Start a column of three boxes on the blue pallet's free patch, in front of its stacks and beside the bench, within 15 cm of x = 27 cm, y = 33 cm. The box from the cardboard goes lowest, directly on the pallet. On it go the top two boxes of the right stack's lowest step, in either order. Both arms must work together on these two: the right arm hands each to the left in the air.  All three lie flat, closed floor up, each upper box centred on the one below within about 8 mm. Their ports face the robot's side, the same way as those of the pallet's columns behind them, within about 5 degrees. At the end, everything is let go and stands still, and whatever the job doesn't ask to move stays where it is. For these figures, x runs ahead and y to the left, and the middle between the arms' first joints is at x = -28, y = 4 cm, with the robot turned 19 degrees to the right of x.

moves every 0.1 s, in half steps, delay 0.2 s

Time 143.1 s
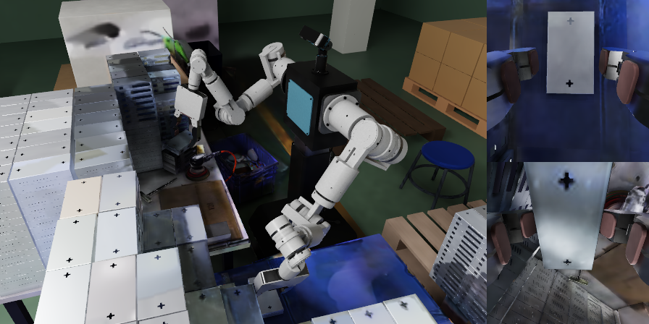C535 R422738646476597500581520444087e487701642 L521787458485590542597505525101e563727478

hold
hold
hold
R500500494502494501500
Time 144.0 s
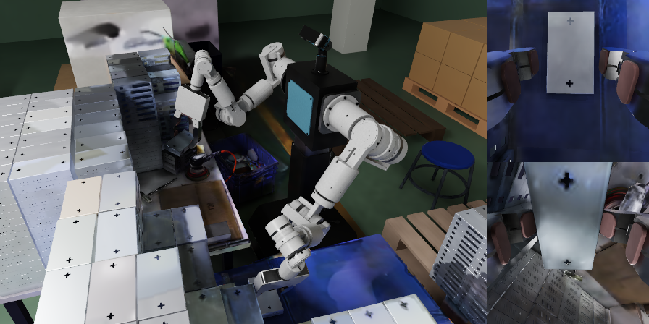C535 R422737642472596499585524453087e489702642 L521787458485590542597505525101e563727478

R498498476500478504500
R497498473502478505500
R499498485501488503500
R500498483501488503500
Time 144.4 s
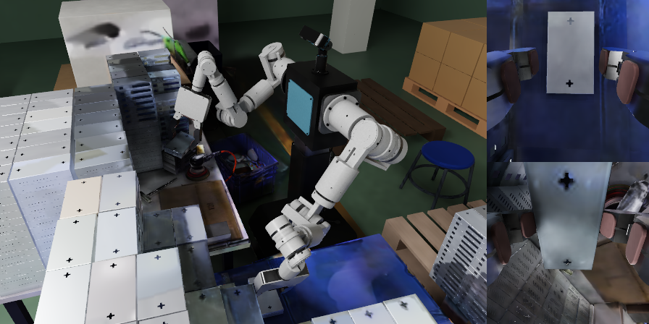C535 R421736637469595495590528466087e490704642 L521787458485590542597505525101e563727478

R498498476502480505500
R499498474502478505500
R499500485501488503500
R499500485501488503500e512498490
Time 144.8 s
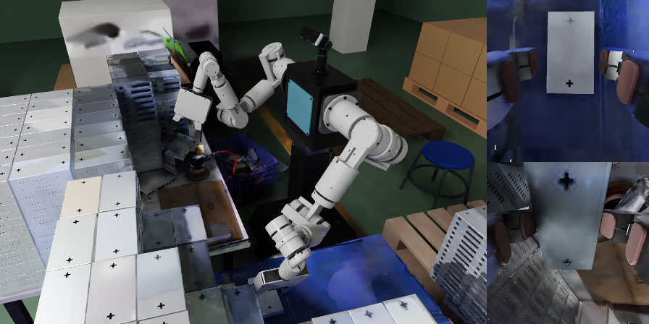C535 R421736633467594493593531479087e491705641 L521787458485590542597505525101e563727478

R499498478500482504500e515498488
R500498477499482504500
R498498482501484503500
R499498485501488503500
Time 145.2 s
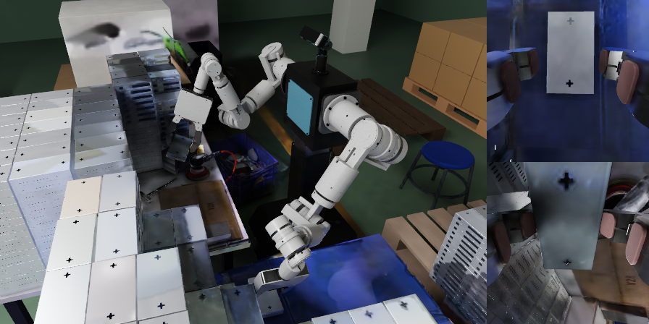C535 R421736629465593490594534490087e493705640 L521787458485590542597505525101e563727478

R499498485501488503500
R499500485501488503500
R499500487501490503500e512498490
R500500489501492503500e513496488
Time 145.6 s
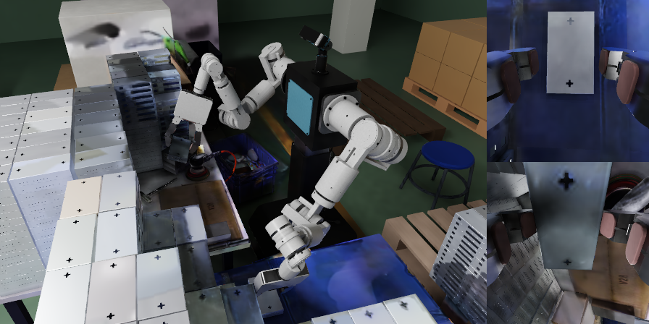C535 R420735625465593486594535500087e494705640 L521787458485590542597505525101e563727478

R500498487499492502500
R499498491499492502500
R498500493501494503500
R500500494502494501500
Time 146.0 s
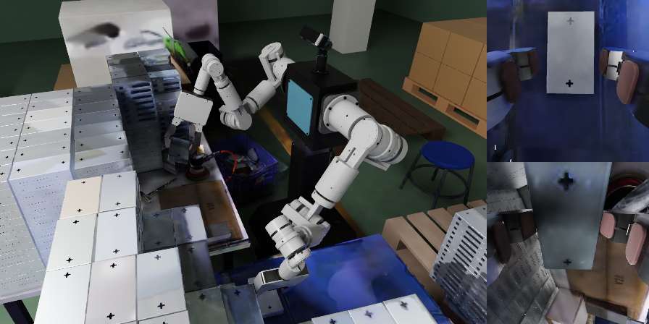C535 R420735622464592485593537507087e496705639 L521787458485590542597505525101e563727478

R500500494500494500500
R500500494500494500500e509496493
R500498494e510496491
R502500494500496500500
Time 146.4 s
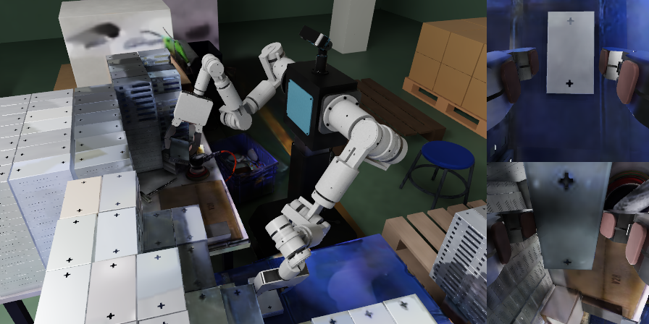C535 R420735621464592483592538511087e496706639 L521787458485590542597505525101e563727478

R500500496
R500500496499496502500
R500500496
R500500496502496501500
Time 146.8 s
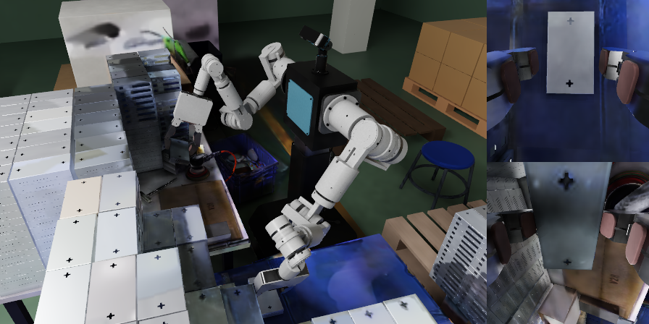C535 R420735620464592483591538514087e497705638 L521787458485590542597505525101e563727478

R500500496
R500500496499496502500
R500500496
hold
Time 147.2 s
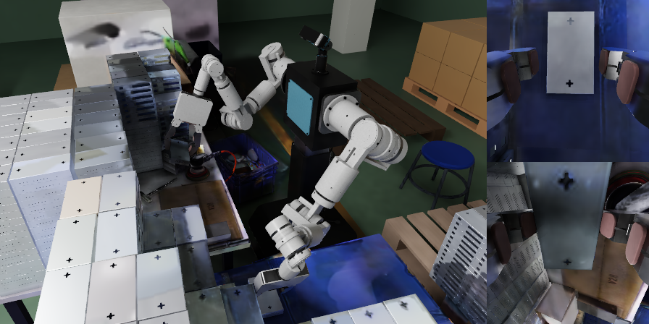C535 R420735619464592482591539516087e497705638 L521787458485590542597505525101e563727478

R501496498
R500496500
hold
Re505494493
Re505494493
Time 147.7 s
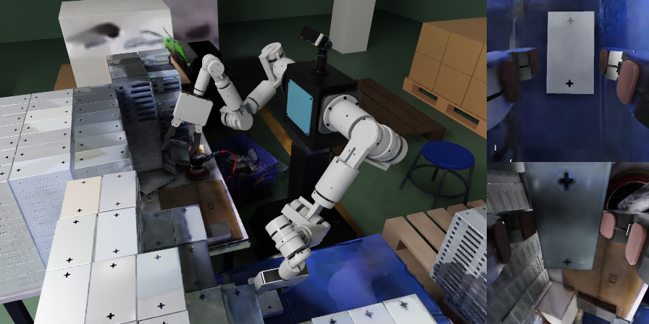C535 R420735619464591481590540517087e497705638 L521787458485590542597505525101e563727478

hold
hold
hold
hold
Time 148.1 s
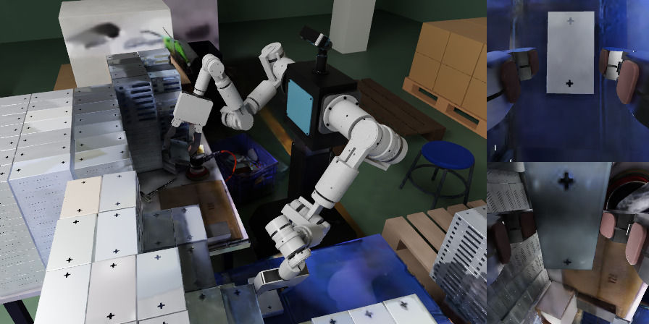C535 R420735618464591481590540517087e497705637 L521787458485590542597505525101e563727478

L496500499e503500497
L489496496499498502500e510502489
L481490495e521504478
L476486495501496503500e531504467
L475482504502496501500e539504459
L478478520504496500500e544504457
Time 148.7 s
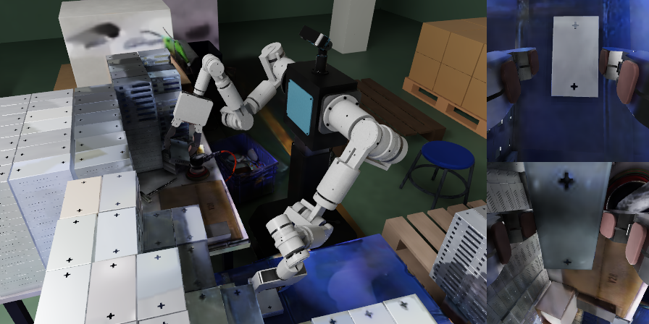C535 R420735618464591481590540517087e498705637 L518785458483589543596506526101e566727474

L488476532507498498500e547502453
L500478545510500495500e547498453
L510480559514500492500e544496457
L521482559513502488500e540494461
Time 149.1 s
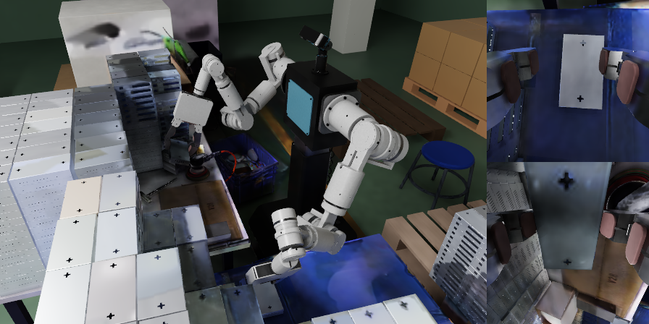C535 R420735618464591481590540517087e498705637 L513780464482586547596504529101e575728465

L526484557513502488500e534492466
L523488547510502491500e528494476
L516494525505500493500e516496487
L508498507e506498496
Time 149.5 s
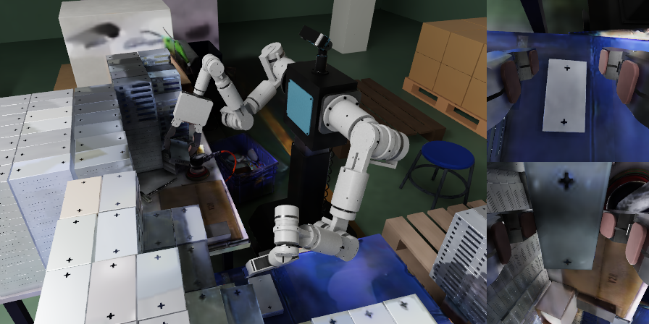C535 R420735618464591481590540517087e498705637 L517776477489582555596494528101e583727458

hold
hold
hold
hold
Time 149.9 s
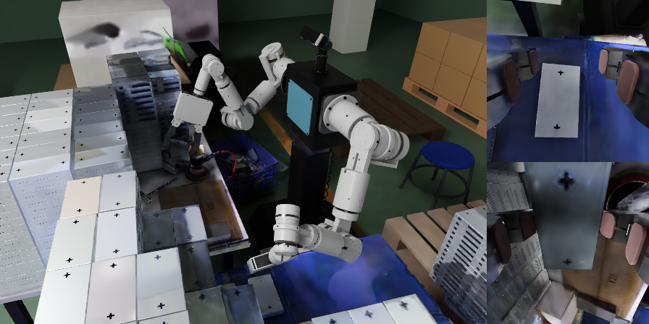C535 R420735618464591481590540517087e498705637 L518775479491582557595491528101e584726456

L486488510501502503500e493494495
L455458536502504505500e475480487
L429420572504506506500e455462477
L422390601504510506500e441444470
L436380621506512502500e435432468
L463380629506514500500e436428470
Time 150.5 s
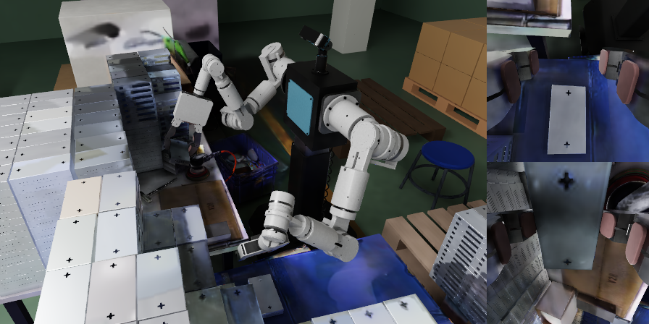C535 R420735618464591481590540517087e498705637 L508764491490580560596493525101e578721453

L492398619504512495500e448432474
L509426591503508492500e458442480
L510454553501506496500e476464489
L506484517e489484494
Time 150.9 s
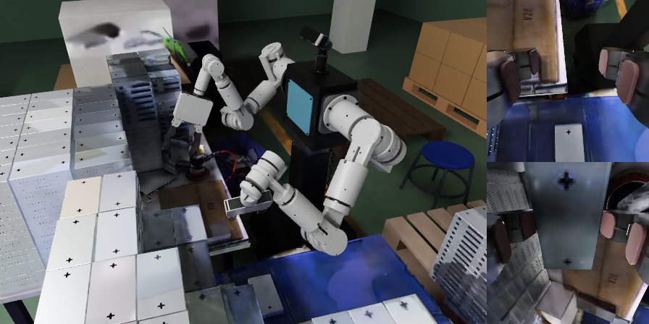C535 R420735618464591481590540517087e498705637 L501740517497577564598489518101e567708447

hold
hold
hold
hold
